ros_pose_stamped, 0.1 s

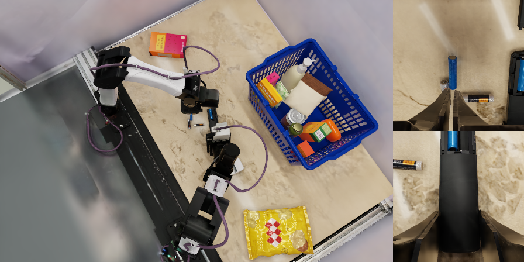R 302 -10 19, 34 81 -48, 92 -39 0, 38. L 266 122 53, 11 22 -97, 87 -49 -1, 4. Camera 104 -206 1184, 12 21 -97, 86 -51 -1
right_pose: {position: {x: 0.3016, y: -0.0100, z: 0.0188}, orientation: {x: -0.716, y: -0.477, z: -0.424, w: 0.283}}
right_gripper: {position: 0.0382}
left_pose: {position: {x: 0.2655, y: 0.1221, z: 0.0530}, orientation: {x: -0.857, y: -0.501, z: -0.103, w: 0.068}}
left_gripper: {position: 0.0035}

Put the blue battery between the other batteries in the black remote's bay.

right_pose: {position: {x: 0.3036, y: -0.0114, z: 0.0179}, orientation: {x: -0.721, y: -0.474, z: -0.422, w: 0.279}}
right_gripper: {position: 0.0000}
left_pose: {position: {x: 0.2658, y: 0.1207, z: 0.0460}, orientation: {x: -0.859, y: -0.497, z: -0.103, w: 0.067}}
left_gripper: {position: 0.0421}
